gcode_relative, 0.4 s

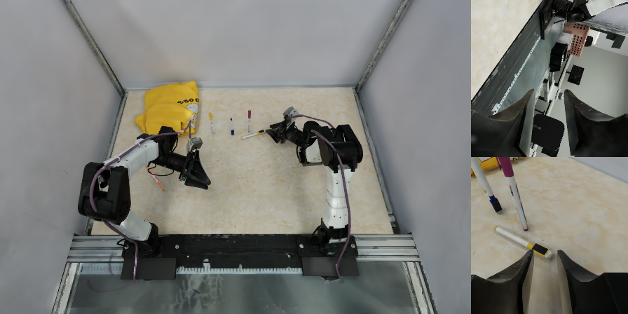R 474 -139 53, 63 77 -7, 77 -63 -6, 27. L 182 104 164, -21 -91 -36, 3 -37 93, 32. Camera -164 -20 961, 48 3 -87, 0 -100 -3

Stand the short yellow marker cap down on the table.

T1 G91 G1 X-32.8 Y-40.5 Z21.6 A0.1 B0.4 C0.0 S27.2
T2 G91 G1 X0.0 Y0.0 Z0.0 A0.0 B0.0 C0.0 S31.8
